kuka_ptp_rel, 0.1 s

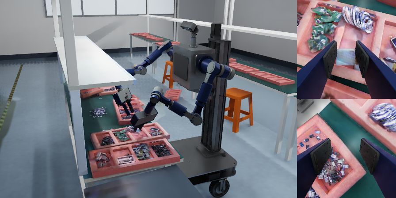R joints -35 99 78 -36 30 104 -115, 450 -67 94, -32 35 -88, 73 68 1, 50. L joints -111 -87 110 -103 -37 97 40, 479 194 90, 17 -55 -82, -95 -31 1, 31. Camera 940 1678 857, -32 -88 -34, -94 34 0

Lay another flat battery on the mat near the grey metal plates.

R: PTP_REL {A1 -0.49, A2 -0.12, A3 -0.66, A4 -1.54, A5 0.27, A6 0.82, A7 -0.41}
R: GRIP(50.1)
L: PTP_REL {A1 -0.52, A2 -0.58, A3 0.48, A4 0.32, A5 0.46, A6 -0.04, A7 -0.50}
L: GRIP(12.1)
